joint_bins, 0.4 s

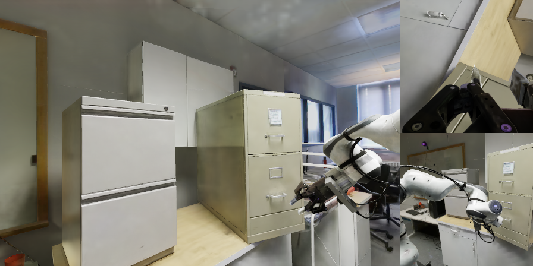R joints -9 -8 -39 -126 51 116 -25, 474 -284 235, 65 44 -62, 45 44 78, 43. Camera 39 519 536, 81 -58 2, -58 -81 -2

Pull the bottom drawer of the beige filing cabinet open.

123 146 120 139 165 123 131 126
